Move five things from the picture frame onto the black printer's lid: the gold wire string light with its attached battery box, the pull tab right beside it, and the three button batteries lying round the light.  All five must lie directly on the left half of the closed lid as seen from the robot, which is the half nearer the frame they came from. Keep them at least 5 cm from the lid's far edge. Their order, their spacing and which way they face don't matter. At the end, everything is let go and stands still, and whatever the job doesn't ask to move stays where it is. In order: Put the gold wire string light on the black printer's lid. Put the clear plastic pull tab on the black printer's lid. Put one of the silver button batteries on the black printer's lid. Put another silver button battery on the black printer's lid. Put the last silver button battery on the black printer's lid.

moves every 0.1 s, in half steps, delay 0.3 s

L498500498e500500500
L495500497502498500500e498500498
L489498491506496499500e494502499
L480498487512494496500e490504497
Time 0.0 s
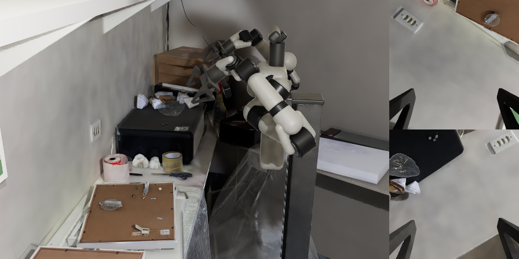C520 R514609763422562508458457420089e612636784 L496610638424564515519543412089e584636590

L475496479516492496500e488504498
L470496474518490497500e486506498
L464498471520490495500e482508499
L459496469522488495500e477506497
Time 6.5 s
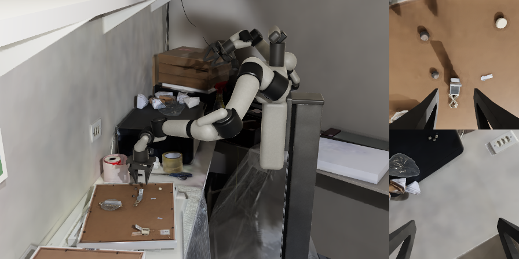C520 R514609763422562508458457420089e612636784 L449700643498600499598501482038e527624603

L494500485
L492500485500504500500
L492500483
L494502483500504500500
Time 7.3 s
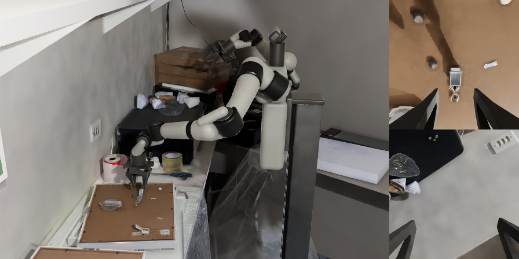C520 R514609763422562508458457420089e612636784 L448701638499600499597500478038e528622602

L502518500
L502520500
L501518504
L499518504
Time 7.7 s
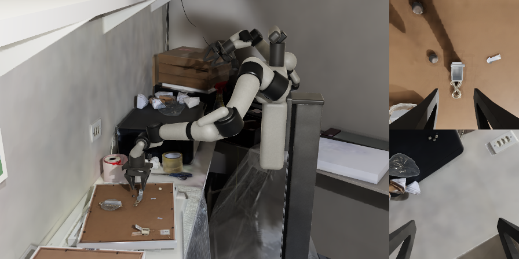C520 R514609763422562508458457420089e612636784 L447703635499600499597501477038e528622602

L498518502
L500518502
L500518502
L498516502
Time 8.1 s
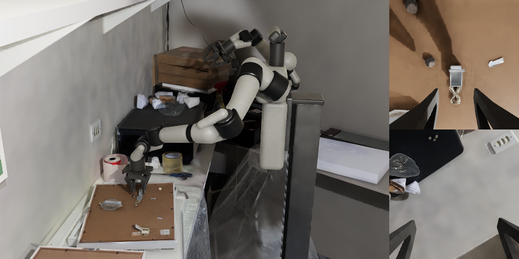C520 R514609763422562508458457420089e612636784 L448706635500600500597500477038e528624602

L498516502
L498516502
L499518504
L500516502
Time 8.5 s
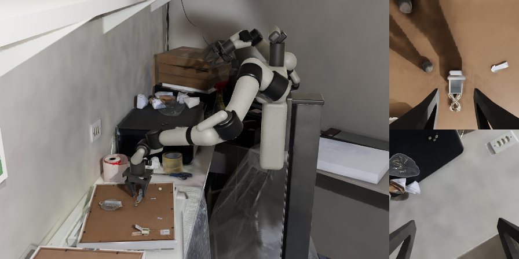C520 R514609763422562508458457420089e612636784 L448709635500600500597500477038e527626603

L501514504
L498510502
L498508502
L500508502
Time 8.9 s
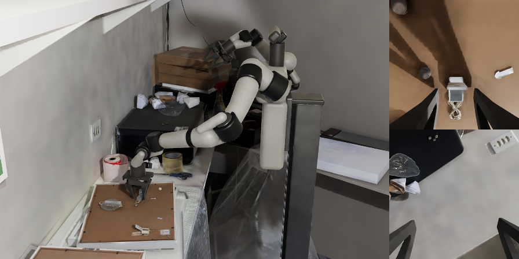C520 R514609763422562508458457420089e612636784 L448712635500600500597500477038e527627604

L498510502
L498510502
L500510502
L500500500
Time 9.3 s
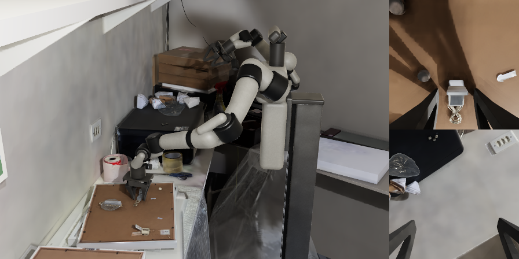C520 R514609763422562508458457420089e612636784 L448713635500600500597500477038e527628604

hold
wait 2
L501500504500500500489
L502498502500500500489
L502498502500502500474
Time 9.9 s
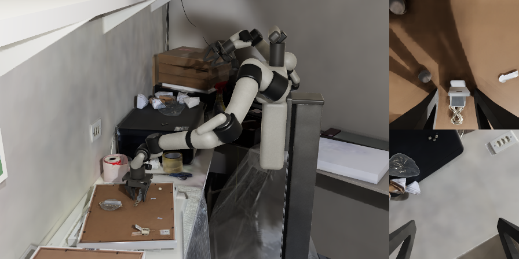C520 R514609763422562508458457420089e612636784 L447713635499600500597501477039e527628605

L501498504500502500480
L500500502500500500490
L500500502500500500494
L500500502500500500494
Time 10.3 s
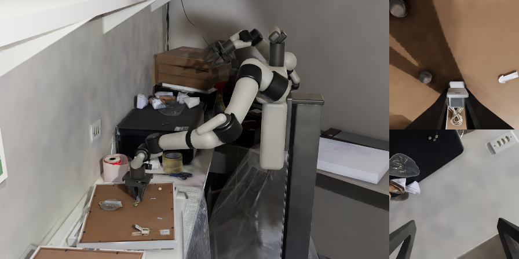C520 R514609763422562508458457420089e612636784 L447713636499600500597501477016e527628605

L500500500500500500493
L500486500
L500474500
L500432500
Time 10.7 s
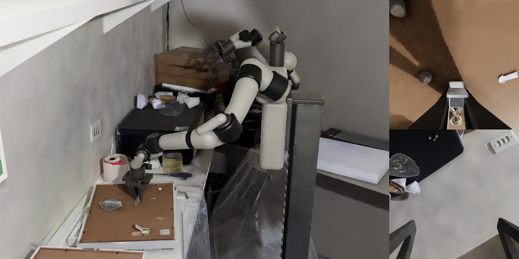C520 R514609763422562508458457420089e612636784 L447713636499600500597501477015e527628604

L500398498
L493374495
L495376493
L499398492
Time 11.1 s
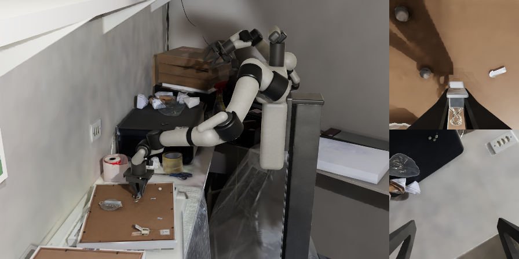C520 R514609763422562508458457420089e612636784 L448706636500600501597500476015e528625603

L497412494
L499450496
L500480498
L502496500
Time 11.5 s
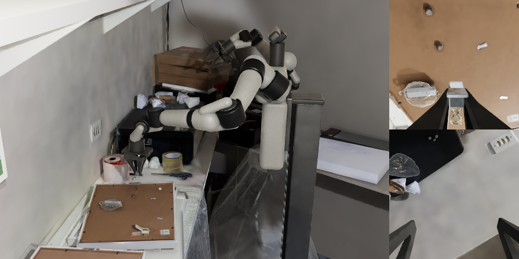C520 R514609763422562508458457420089e612636784 L447685636499600500597501475015e529614599

L504500499
L504500499
L504500499
hold
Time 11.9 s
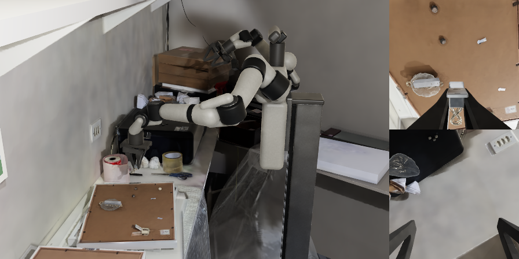C520 R514609763422562508458457420089e612636784 L447680636498600500597502476015e530611598

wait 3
L499500506e498502502
L497506523502502500490e491506509
L492512546506506499490e480514519
L489518576510512497490e470520530
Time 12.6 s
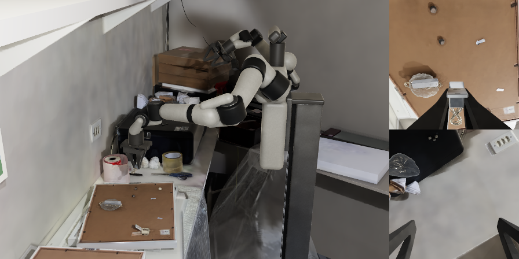C520 R514609763422562508458457420089e612636784 L447680636499600500597501476015e529611599

L484518599512516496490e460524544
L485516625512520496490e453526555
L491516649512524496490e449526568
L497514666512528496490e447524580
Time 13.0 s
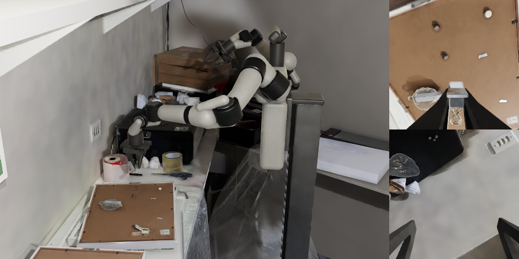C520 R514609763422562508458457420089e612636784 L446683645501600504596500474015e526614603

L505508681512530496490e448518592
L515498692510534499490e450512602
L526492700508536501490e453504614
L539486703504538501490e461496623
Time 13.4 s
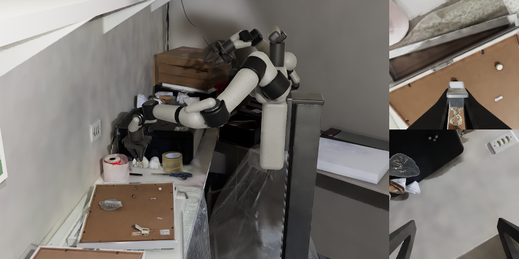C520 R514609763422562508458457420089e612636784 L446687673507599511592498460015e516619616

L548480699503540504490e469490627
L560472696501542506490e480482630
L570470684499542506490e490474631
L579468671497542508490e502470627
